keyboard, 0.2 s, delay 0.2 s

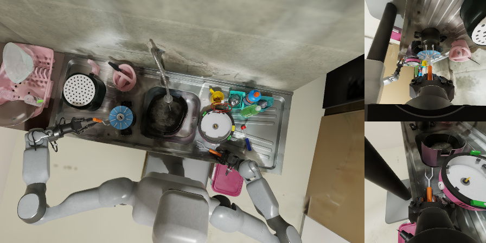R 204 1475 -74, -47 86 22, 42 0 91, 34. L -458 1217 108, 87 39 30, -33 1 94, 18. Camera 1490, 0 100 9, 100 0 0

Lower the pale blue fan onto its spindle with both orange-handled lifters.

R> x34 L> x14
